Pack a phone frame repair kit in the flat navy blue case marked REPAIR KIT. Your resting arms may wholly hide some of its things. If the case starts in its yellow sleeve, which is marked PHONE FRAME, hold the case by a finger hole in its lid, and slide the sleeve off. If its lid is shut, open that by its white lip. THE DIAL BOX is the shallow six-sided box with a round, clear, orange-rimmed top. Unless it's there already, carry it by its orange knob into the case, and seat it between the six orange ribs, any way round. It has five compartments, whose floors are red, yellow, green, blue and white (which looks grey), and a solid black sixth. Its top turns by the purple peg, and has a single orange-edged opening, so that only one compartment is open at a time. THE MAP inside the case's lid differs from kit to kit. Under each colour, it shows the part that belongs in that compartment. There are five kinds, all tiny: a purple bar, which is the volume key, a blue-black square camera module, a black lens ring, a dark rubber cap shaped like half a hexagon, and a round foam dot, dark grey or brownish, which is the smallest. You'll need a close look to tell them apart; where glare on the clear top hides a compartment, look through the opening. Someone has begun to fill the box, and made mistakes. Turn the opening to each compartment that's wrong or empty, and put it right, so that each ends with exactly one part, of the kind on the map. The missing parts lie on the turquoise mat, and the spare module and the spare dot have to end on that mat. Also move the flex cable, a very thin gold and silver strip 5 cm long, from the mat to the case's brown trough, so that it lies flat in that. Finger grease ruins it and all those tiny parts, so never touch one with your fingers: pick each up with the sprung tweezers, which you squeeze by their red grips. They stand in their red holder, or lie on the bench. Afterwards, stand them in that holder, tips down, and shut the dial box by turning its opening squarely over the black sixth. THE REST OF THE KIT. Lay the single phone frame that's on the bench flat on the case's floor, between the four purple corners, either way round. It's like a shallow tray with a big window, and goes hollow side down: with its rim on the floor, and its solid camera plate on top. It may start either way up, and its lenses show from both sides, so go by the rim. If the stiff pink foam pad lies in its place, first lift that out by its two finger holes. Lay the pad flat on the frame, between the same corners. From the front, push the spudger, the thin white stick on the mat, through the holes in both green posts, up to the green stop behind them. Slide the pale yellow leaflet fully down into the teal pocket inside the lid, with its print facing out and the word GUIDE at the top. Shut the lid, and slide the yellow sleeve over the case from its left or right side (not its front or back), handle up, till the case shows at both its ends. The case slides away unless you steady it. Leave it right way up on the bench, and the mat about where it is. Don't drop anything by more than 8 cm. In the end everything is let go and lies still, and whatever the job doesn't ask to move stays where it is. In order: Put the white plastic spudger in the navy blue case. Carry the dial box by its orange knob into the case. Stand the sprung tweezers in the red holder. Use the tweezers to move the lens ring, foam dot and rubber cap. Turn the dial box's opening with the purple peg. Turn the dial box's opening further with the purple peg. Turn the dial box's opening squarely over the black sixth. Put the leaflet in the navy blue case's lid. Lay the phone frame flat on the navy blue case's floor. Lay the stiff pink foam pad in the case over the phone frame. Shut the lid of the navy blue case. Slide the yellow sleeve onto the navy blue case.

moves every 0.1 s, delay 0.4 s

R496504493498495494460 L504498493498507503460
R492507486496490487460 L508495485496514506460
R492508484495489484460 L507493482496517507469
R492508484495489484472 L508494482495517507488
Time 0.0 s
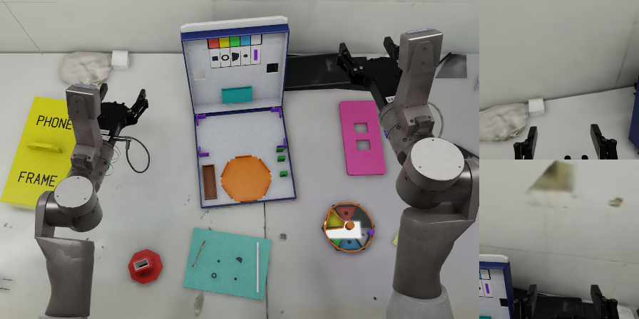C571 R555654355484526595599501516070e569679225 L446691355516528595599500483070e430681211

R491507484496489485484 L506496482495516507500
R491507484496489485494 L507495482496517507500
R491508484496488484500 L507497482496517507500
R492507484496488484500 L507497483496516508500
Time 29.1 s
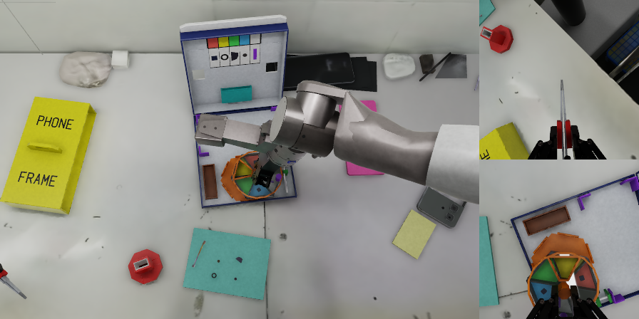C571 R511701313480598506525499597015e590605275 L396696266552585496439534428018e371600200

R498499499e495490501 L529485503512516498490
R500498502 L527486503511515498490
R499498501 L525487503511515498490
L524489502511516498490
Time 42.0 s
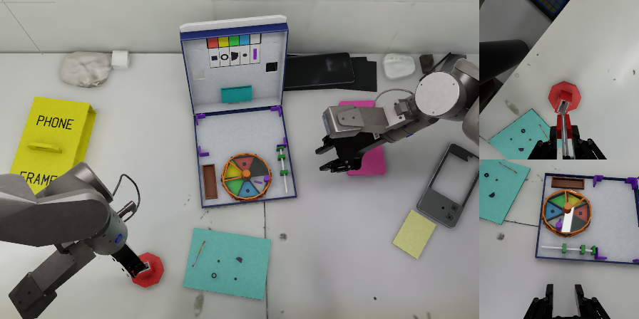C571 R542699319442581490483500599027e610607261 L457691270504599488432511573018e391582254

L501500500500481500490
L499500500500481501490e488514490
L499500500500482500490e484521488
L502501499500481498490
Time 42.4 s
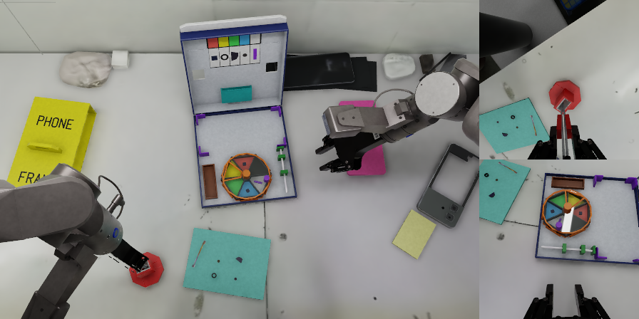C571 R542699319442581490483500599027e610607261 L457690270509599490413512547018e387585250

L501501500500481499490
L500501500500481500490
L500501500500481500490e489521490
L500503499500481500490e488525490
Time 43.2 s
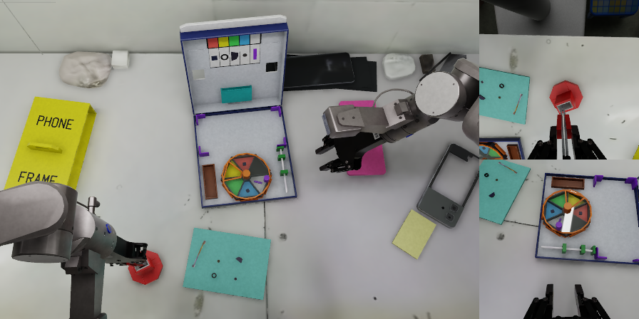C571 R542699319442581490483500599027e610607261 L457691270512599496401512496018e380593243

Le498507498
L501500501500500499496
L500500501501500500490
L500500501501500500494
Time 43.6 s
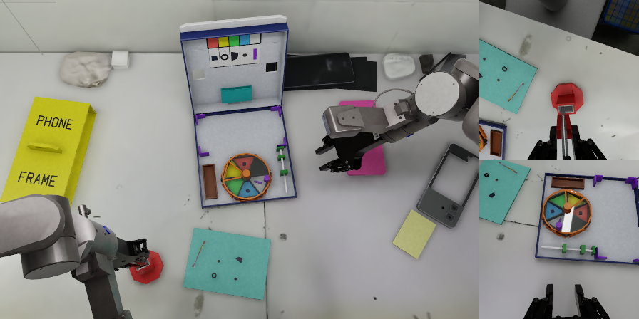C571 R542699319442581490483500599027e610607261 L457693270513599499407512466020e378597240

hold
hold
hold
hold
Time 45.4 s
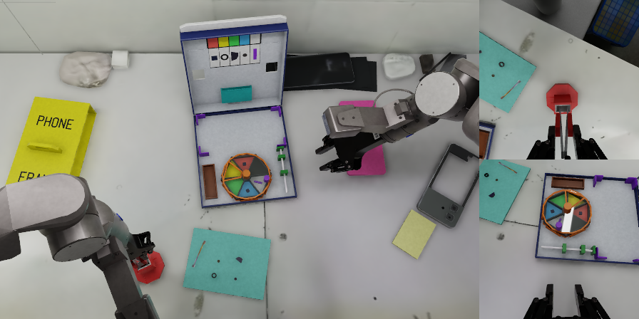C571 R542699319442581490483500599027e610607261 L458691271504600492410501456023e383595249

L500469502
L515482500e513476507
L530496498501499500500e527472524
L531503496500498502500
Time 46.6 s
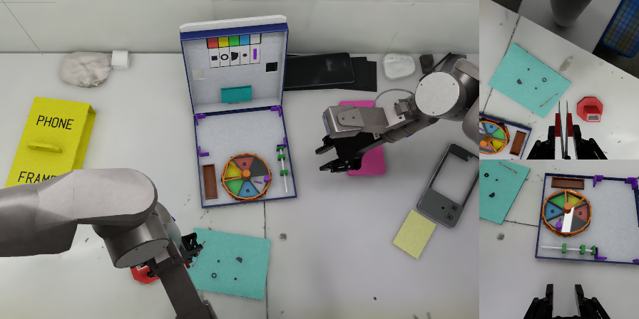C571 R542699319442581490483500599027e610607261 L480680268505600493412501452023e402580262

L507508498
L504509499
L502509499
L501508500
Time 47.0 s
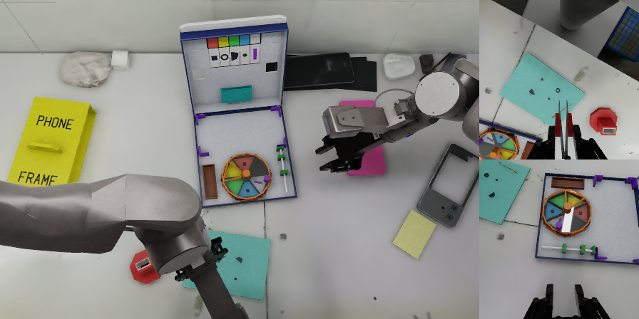C571 R542699319442581490483500599027e610607261 L488684267505600493413501451023e411581269

L500508500
L500508500
L501508499
L501505500
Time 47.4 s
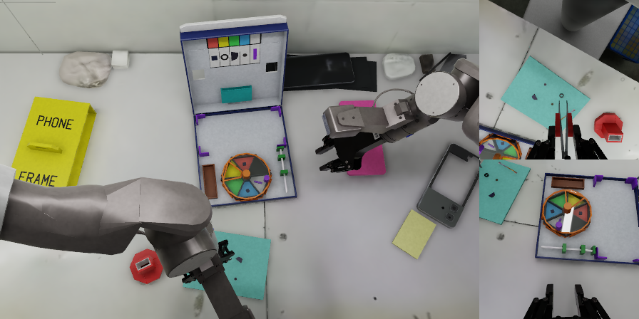C571 R542699319442581490483500599027e610607261 L490688266505600493413501451023e414583271

hold
hold
hold
hold
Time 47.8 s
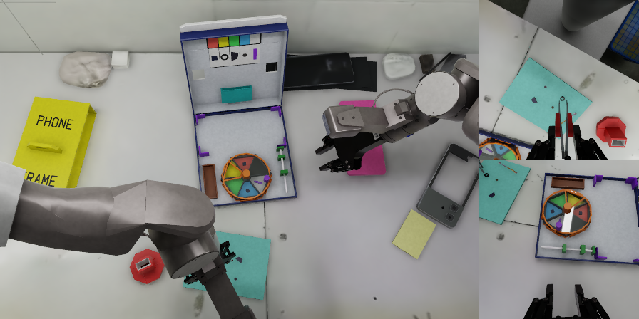C571 R542699319442581490483500599027e610607261 L491690266505600492413501451023e415584273

L499502500501499499500
L498504500501498497500
L498506498
L499507499
L500506499
L500504500
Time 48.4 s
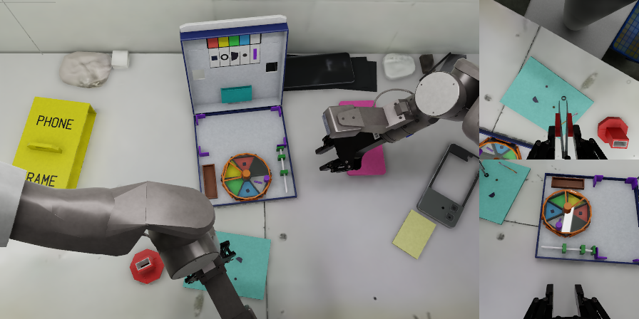C571 R542699319442581490483500599027e610607261 L491691266506600494413502450023e415585273

L499503500
hold
hold
hold
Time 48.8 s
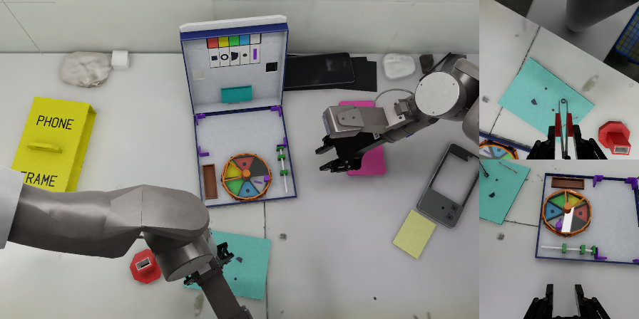C571 R542699319442581490483500599027e610607261 L490693266508599493414503449023e414586273

hold
L500501499500500500488
L500500499500500500488
L500500499500500500489
L500500499500500500490
L500500499500500500490
hold
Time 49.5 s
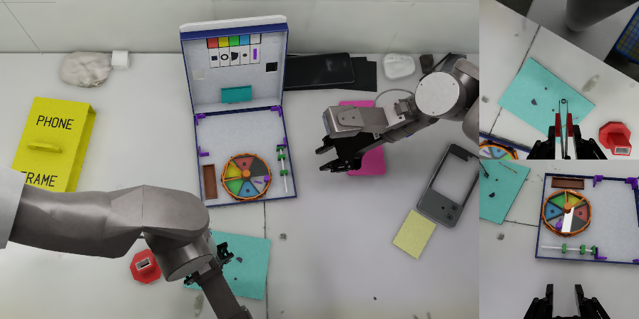C571 R542699319442581490483500599027e610607261 L490694266508599494414503449022e414586273

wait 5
L500495500
L500490500
L501477501
L501466501
L504473517
L507485532
L507491536
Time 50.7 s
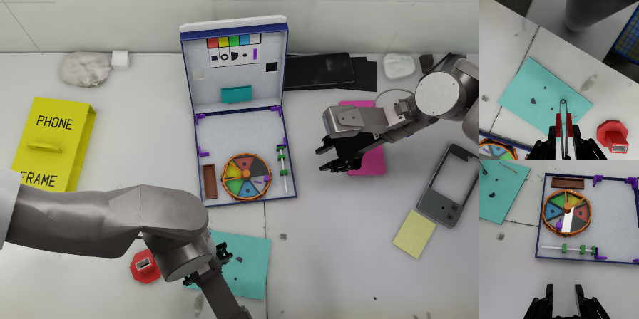C571 R542699319442581490483500599027e610607261 L490691266507600493414503449021e413585272

L507492535
L507492536
L506492534500501500490
L506494534
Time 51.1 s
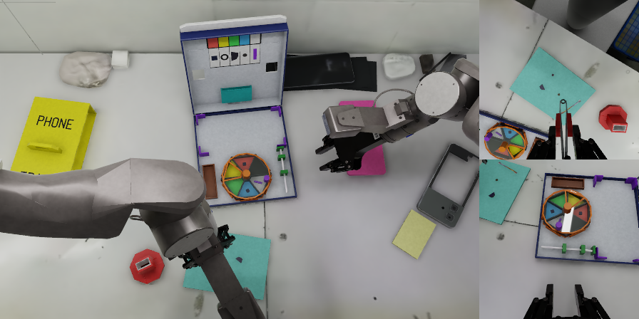C571 R542699319442581490483500599027e610607261 L491683273507599493414503450021e412581270

L507496536
L507497534
L506500534
L506502535e520500507
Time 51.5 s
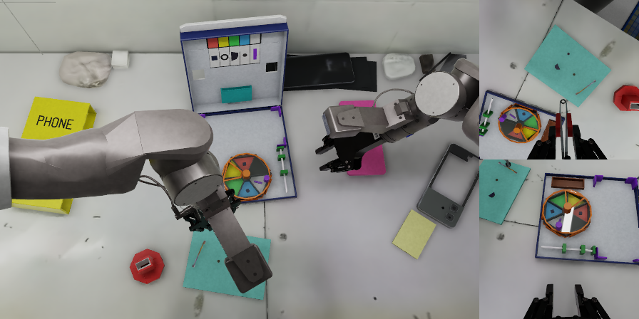C571 R542699319442581490483500599027e610607261 L493681285507599493413503450021e415581271

L506503534e521499506
L505504533
L504505528
L503506522
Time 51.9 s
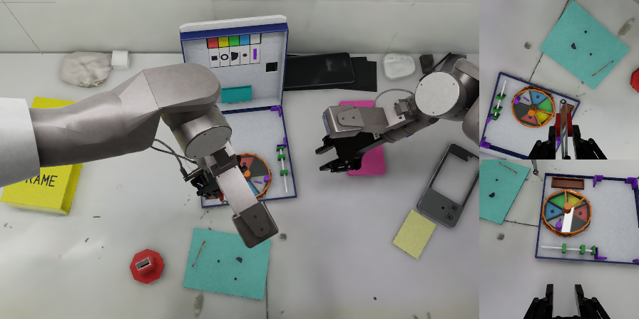C571 R542699319442581490483500599027e610607261 L496680300507599493413503451021e421583274

L503504518
L503503513e514497502
L502505508e512495501
L500506506
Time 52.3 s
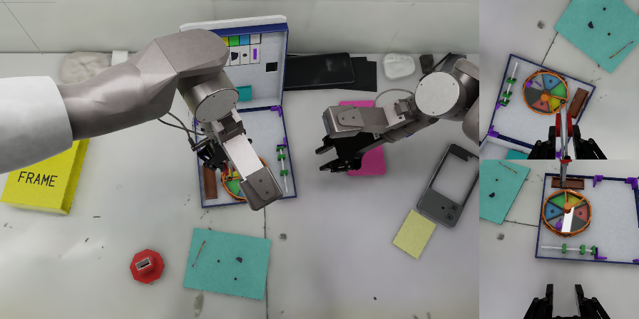C571 R542699319442581490483500599027e610607261 L498682312507599493413503450021e428585277

L500506503
L501506501
L501506502
L501506502
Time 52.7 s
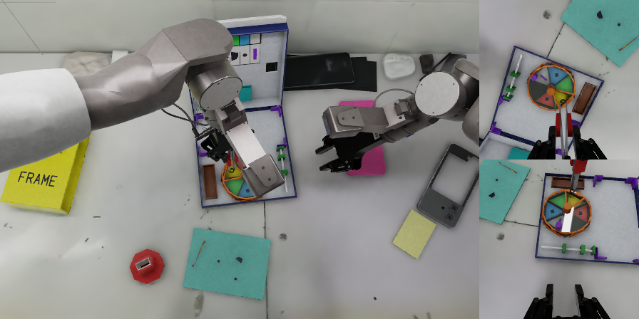C571 R542699319442581490483500599027e610607261 L499685317507599493413503450021e432586278

L501505501
L501502501
hold
hold
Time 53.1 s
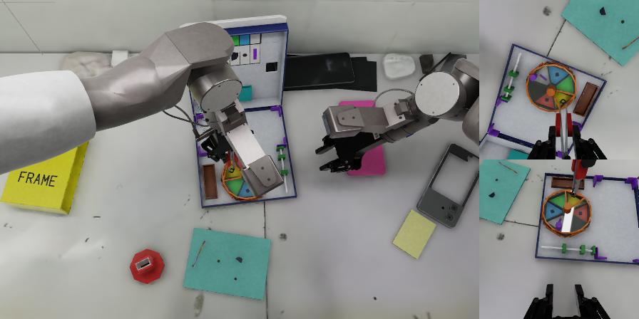C571 R542699319442581490483500599027e610607261 L499688317507600493413503450021e433587279

hold
hold
L501501499
L501503498
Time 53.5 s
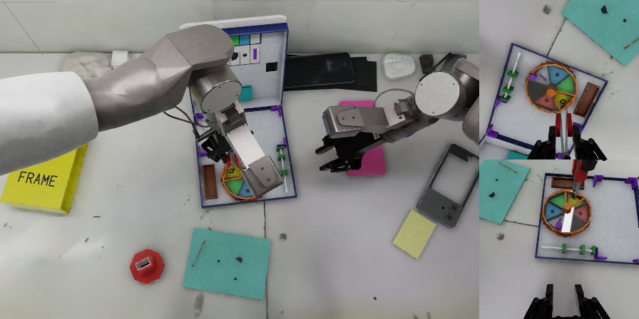C571 R542699319442581490483500599027e610607261 L499689318507599493413503450021e433588279

L501506497
L500508498
L500505499
L500503500
L500502501
L500502500501499500514
hold
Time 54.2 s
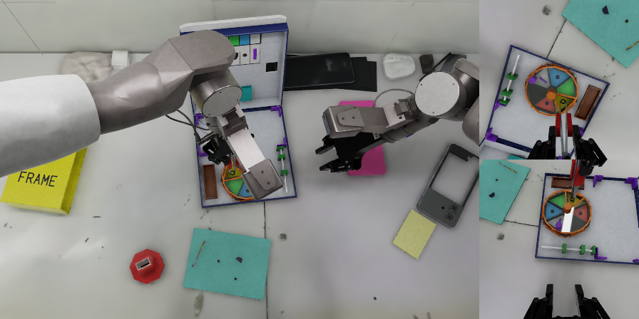C571 R542699319442581490483500599027e610607261 L499691317507599493413503451021e433588279

L499500500500500500495
L499499501500500500488
L499499501500500500492
hold
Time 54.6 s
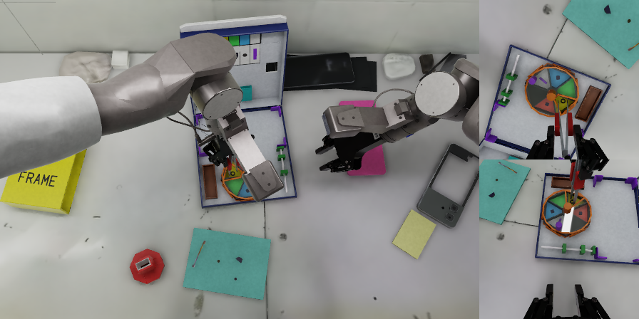C571 R542699319442581490483500599027e610607261 L499692317507600494413503450029e434589279

hold
hold
hold
hold
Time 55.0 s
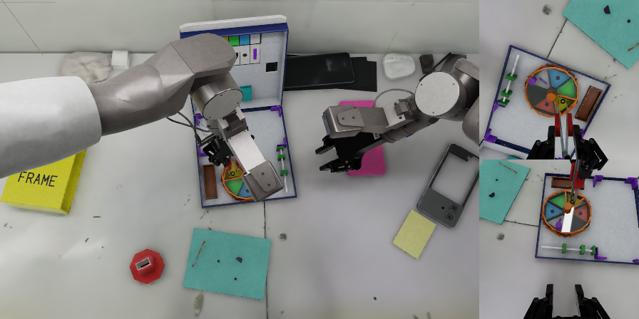C571 R542699319442581490483500599027e610607261 L499692317507600494413503450023e433589279

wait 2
L500497500
L500494500
L501489500
L502486499
L502481500
L501478499
L503483485501497500500
L505489471500494500500
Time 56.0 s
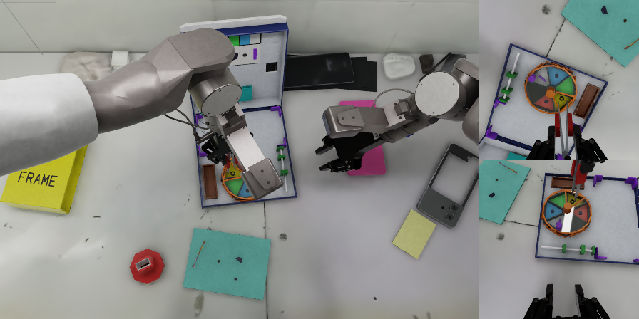C571 R542699319442581490483500599027e610607261 L499689317507600494413503450023e433587279

L505492463499493500500
R488501497 L504494465500493500500
R475502494 L505495464500493500500
R469502491 L505496463500493500500
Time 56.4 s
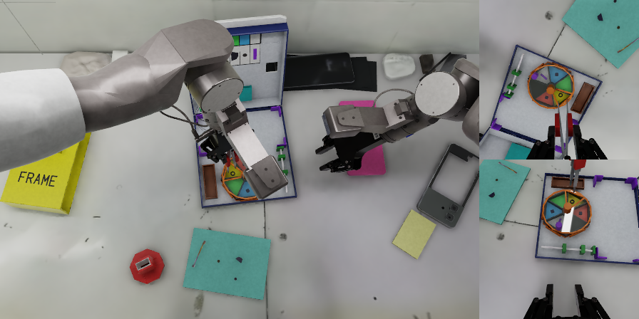C571 R542699319442581490483500599027e610607261 L499682313507600494415503447023e431583277

R469503491 L504499464500493500500
R469504491 L504503463500493500500
R470503490 L504505464500494500500
R471503491e494509506 L503508466500494500500
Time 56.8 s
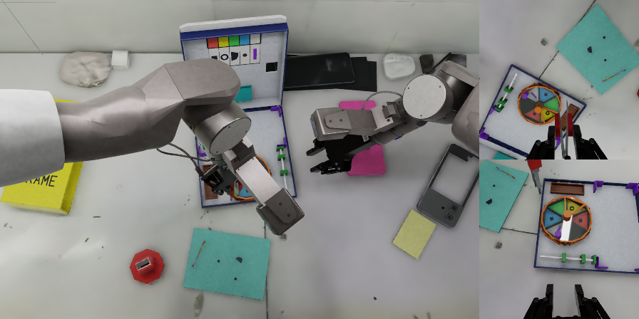C571 R536699318442581491483500599027e609606262 L501680299507600494422502437023e427578274

R474503492e494510505 L503510471500494500500
R477503492 L502510474499495500500
R483503494 L502508479499496500500
R487502495 L502506484
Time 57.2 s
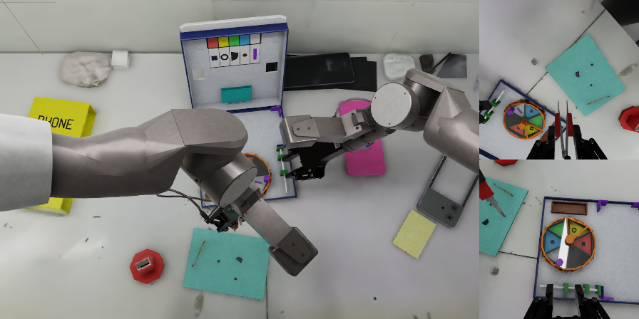C571 R526700315442581491483499599027e606607265 L502681286508600495429502430023e425576273

R493501497 L502507490
R497500498 L501509494
L500509496
L499509497
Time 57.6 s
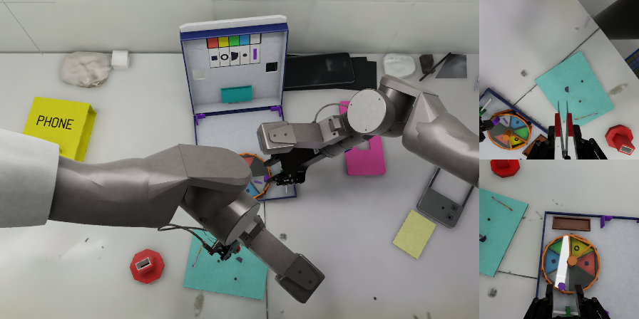C571 R516701313442581490483500599027e603609267 L502685276508600496435502424023e425579274

L500509498
L500508497
L500508497
L500505498
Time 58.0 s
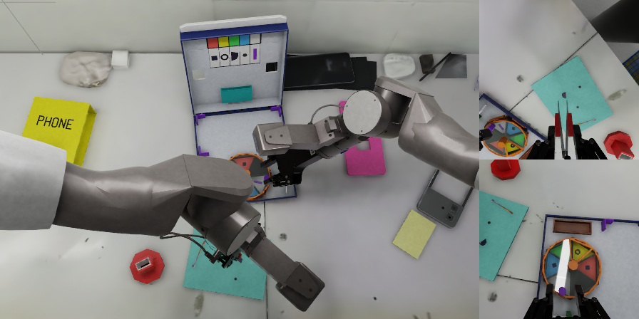C571 R515701313442581490483500598027e603609268 L503687274509600496435502424023e426580275

L499502499
L500501500
hold
R500506500
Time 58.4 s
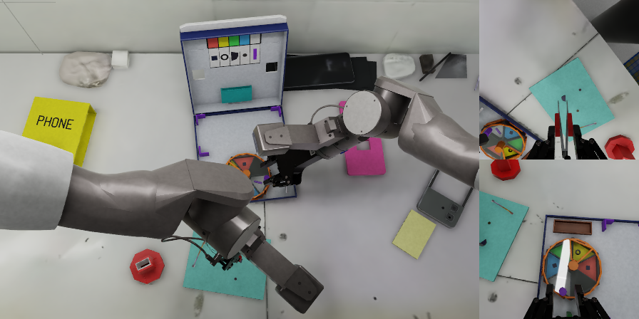C571 R515701312442581490483500599027e603609268 L503690274509600496435502424023e427582276

R500512500
R501516500
R502517499
R502512499
R502508500
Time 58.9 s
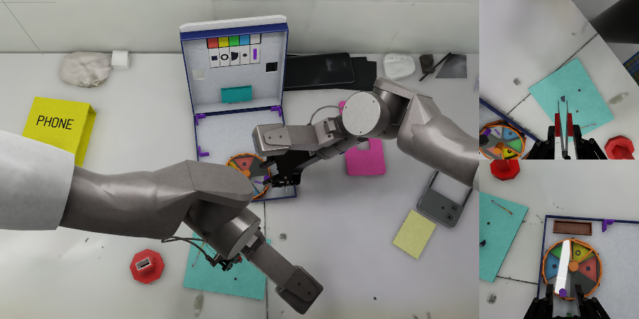C571 R515702312442581490483500599027e602610268 L503690273508600496435502424023e427582276

R502504501500500499481
R502502500500500499481
R501501500500500500489
hold
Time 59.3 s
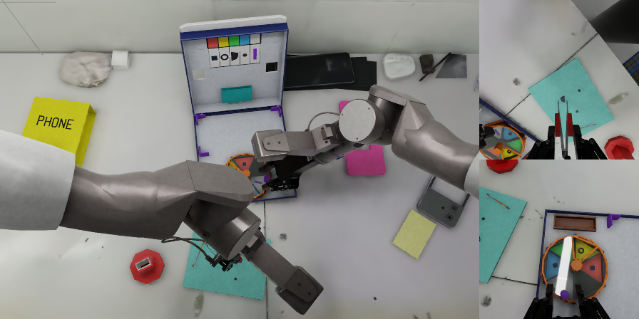C571 R515707312442581490483500599027e601613269 L503691273508600496435502424023e427582276

hold
hold
R502501506
R503502511
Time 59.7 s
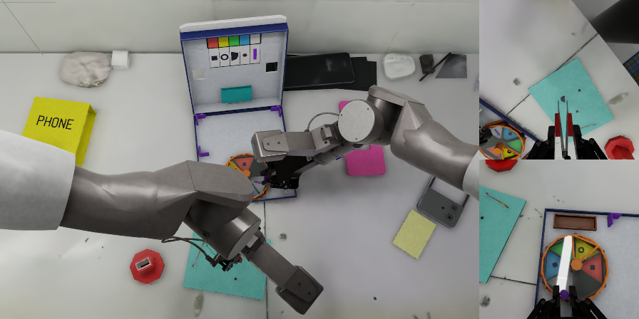C571 R515708312442581490483500599011e601613269 L503691273508600496435502424023e427582276

R501502513 L500503500
R500502512 L500505500500499500500
R499502510 L499506499
R500502506 L500504499
R499502505 L500503499
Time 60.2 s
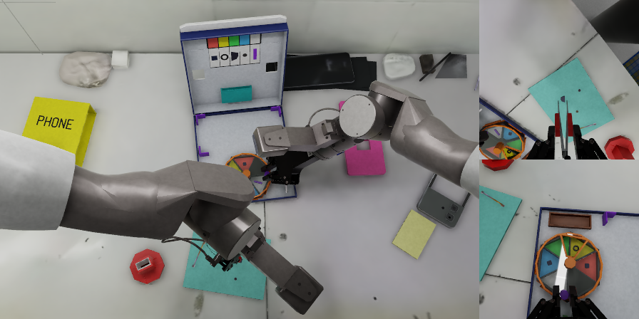C571 R515708315442581490483500599011e600613270 L503691273508600496435502424023e427583276

R498502506 L500503500
R498502506 L500504499
R499502504 L500502499
R500502502 L500502500
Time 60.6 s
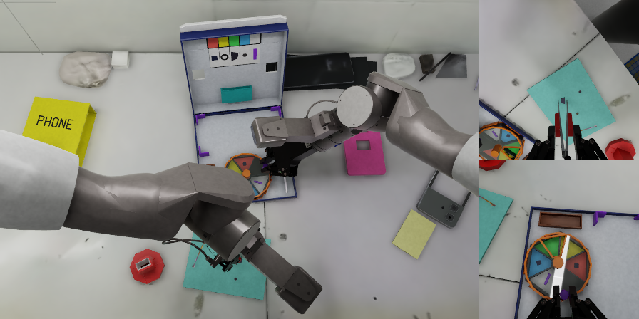C571 R514708318442581490483500598011e598614271 L503693273508600496436502423023e427584277

R500502502 L500503499
R500502502 L499502499500500500488
R501502501 L499502499500500501488
R502502500 L498502499500500501490
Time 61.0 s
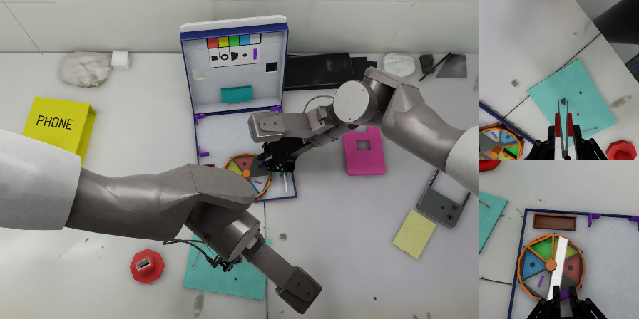C571 R513708321442581490483500598011e595614272 L503694273508600496436502423023e428584277

R502502500 L498501499499500500491
R502502500 L498501499499500500491
R502502500 L498501498500500501491
R502502500 L499501498
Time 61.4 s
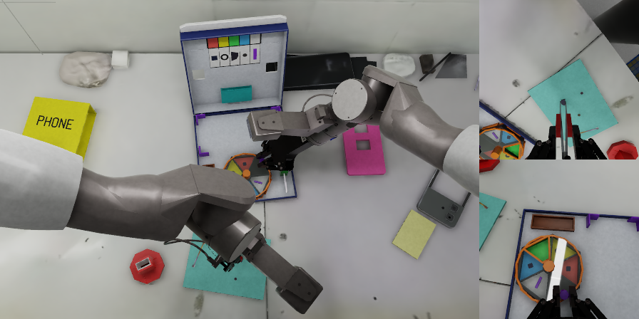C571 R513708321442581490483500598011e595615273 L503694274508600496436503423021e428585277

R502502500 L499501499
R502502500 L498501499
R502502500 L498501499
R502502500 L498501499
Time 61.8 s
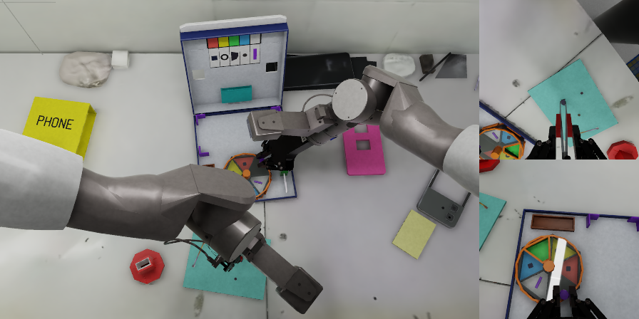C571 R513708321442581490483500598011e595615273 L503694274509600496436503423021e428585277

R502502500 L498501499
R502502499 L498501499
R501502499 L498501499
R501502500 L498501499
R501501500 L498501499
R502501499 L498501499
R502502499 L498501499
R502502500 L498501499
R502501500500500499516 L498496499
R502500500500500499516 L498491499
R500496500500500500511 L500477500
R499492500 L501466501
R499492501 L502476502
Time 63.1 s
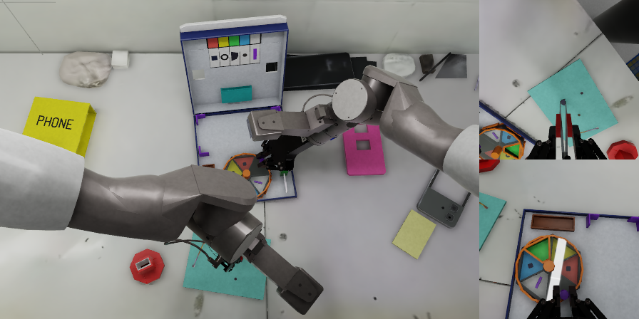C571 R513708321442581490483500599013e595615273 L503694273508600497436502423021e428584277

R498484501 L501487516500507498490
R498475501 L499490527499514499490
R497479502 L498492526501508500490
R513488501 L499493521501507500490
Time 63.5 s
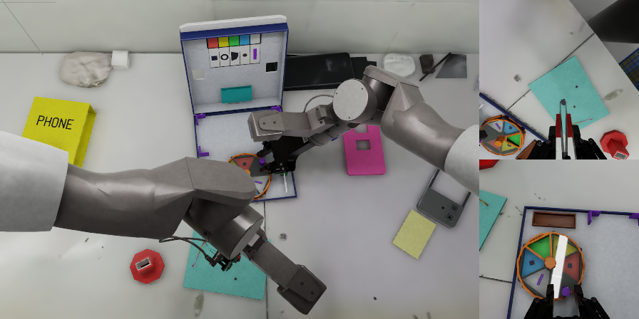C571 R514708321443581490483501599026e595614273 L502686273507600496436501423021e427580275

R528493498 L499493523500511499490e498502501
R531494500 L498493525501510499490e497504501
R530494499 L499496524500510499490
R532493499 L499497526499511500490
